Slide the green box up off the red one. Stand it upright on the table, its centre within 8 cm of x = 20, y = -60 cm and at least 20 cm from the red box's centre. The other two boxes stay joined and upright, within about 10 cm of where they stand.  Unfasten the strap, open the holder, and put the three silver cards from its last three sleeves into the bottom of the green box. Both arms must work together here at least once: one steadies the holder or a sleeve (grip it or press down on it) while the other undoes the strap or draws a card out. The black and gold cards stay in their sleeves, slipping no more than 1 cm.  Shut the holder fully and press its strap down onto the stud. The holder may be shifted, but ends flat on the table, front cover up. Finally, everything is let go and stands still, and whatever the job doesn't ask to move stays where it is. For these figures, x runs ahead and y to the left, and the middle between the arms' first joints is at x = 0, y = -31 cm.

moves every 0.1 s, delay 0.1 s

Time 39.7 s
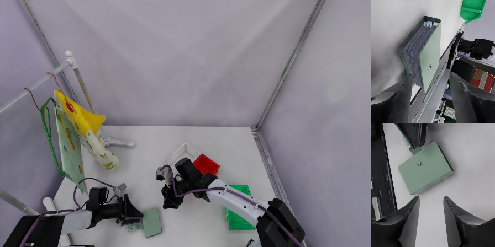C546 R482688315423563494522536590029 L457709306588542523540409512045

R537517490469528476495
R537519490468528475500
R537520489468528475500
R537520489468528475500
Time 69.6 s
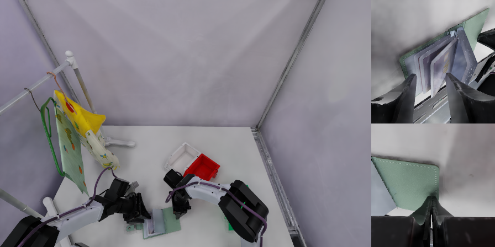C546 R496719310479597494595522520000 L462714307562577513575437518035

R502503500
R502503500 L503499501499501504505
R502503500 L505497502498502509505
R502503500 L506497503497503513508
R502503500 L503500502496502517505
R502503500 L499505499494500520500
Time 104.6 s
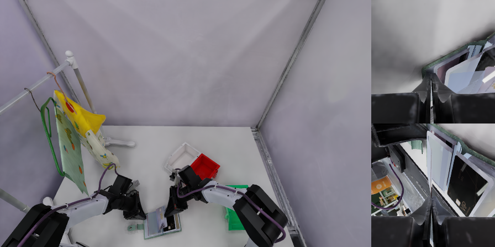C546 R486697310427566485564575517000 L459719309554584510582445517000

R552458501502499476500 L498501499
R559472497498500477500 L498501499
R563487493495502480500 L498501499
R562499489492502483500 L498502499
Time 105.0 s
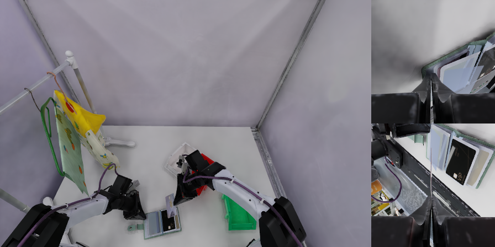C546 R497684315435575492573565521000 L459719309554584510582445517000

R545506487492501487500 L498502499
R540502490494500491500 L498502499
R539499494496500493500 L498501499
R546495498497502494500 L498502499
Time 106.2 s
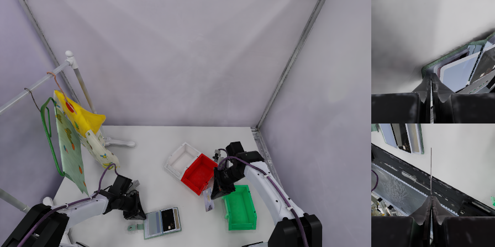C546 R534679319447584497584553511000 L459719309554584510582445517000

R537502496495501496500 L498501499
R536504495495500496500 L498501499
R536507494493499496500 L498501499
R542508496493500497500 L498502499
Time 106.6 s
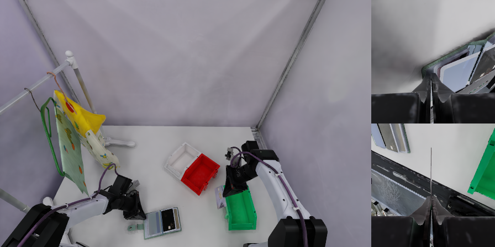C546 R546678321449586502586550509000 L459719309554584510582445517000

R536508497492501497500 L498502499
R534513496492500498500 L498501499
R534516495492500498500 L498501499
R533517496492501498500 L498501499
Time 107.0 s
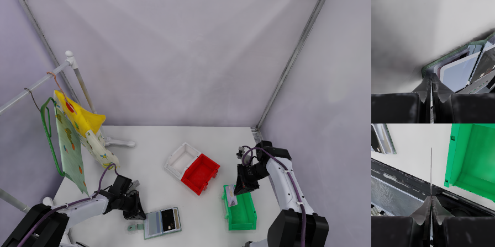C546 R558679323452588504588548505000 L459719309554584510582445517000

R527529496493501499500 L498501499
R517539495493498500500 L498502499
R510546494494497501500 L498501499
R506550494493498501500 L498501499
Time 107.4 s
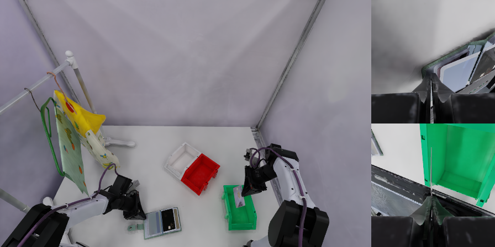C546 R566686323453588503588546503000 L459719309554584510582445517000

R503546496494499501500 L498502499
R500540497495499500500 L498502499
R499535496496499501500 L498501499
R499529494495500501500 L498501499
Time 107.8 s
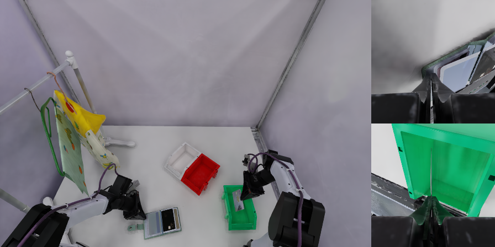C546 R567696324454589503589546503000 L459719309554584510582445517000

R498526493494500501500 L498501499
R497524492494500501500 L498502499
R497524491493500502500 L498502499
R496523489493500502500 L498501499
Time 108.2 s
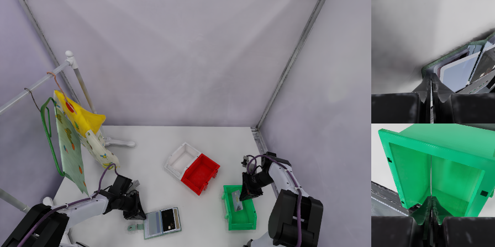C546 R567700324455589504589545504000 L459719309554584510582445517000

R496523489492500502500 L498501499
R496522489492500502500 L498501499
R496519489492500502500 L498501499
R496517488492500502500 L498502499
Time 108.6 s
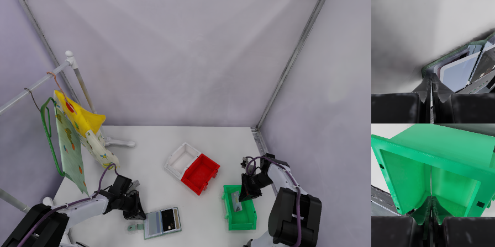C546 R568703325454589504589545504000 L459719309554584510582445517000

R496514487492500502500 L498501499
R495513487492500502500 L498501499
R495513486492500502500 L498501499
R495513486492500502500 L498502499
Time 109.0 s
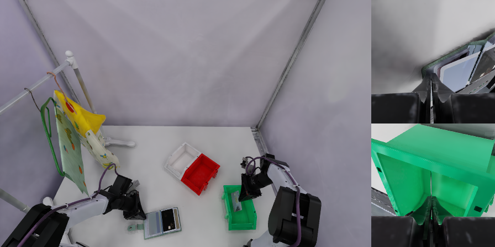C546 R568704325454589504589545504000 L459719309554584510582445517000

R496511488493500502500 L498502499
R498506493495500501500 L498502499
R499501497 L498502499
L498501499
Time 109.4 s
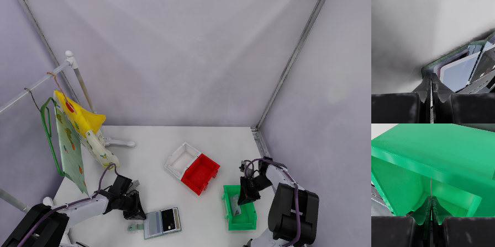C546 R567707322453588499588547502000 L459719309554584510582445517000

L498501499
L498502499
L498501499
L498502499
R499499500500500500517 L498501499
R499499500500500500517 L498501499
R499499500500500500515 L498502499
L498501499
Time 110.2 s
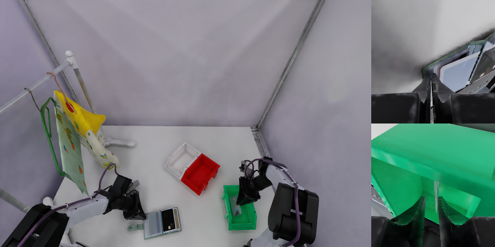C546 R567707322453588499588547502017 L459719309554584510582445517000

L498502499
L498501499
L498501499
L498501499
L498502499
L498501499
L498502499
L498501499
L498501499
L498501499
L498501499
R503476500 L498502499
R505454500 L498502499
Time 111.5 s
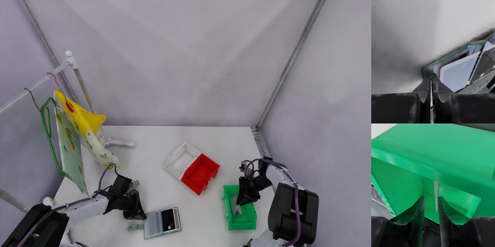C546 R567706322453588498588547501017 L459719309554584510582445517000

R499439500 L498501499
R491436498502499500500 L498501499
R474454490499497502500 L498502499
R461470486496496504500 L498502499
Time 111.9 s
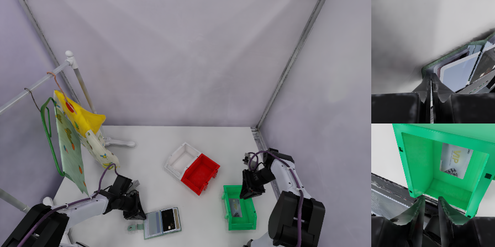C546 R567689324455589502589545503017 L459719309554584510582445517000

R454483488496496505500 L498501499
R452487492497497506500 L498501499
R451489494499499506500 L498502499
R449491494499499506500 L498502499
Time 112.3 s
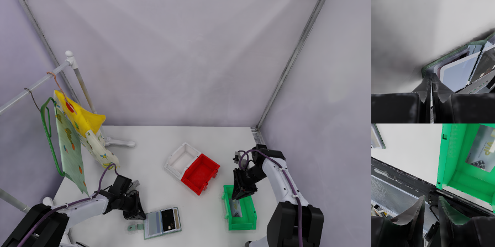C546 R553685320453588495588547508017 L459719309554584510582445517000

R463495497500500505500 L498501499
R463498499501501505500 L498502499
R461502501501501505500 L498502499
R455504500502499505500 L498501499
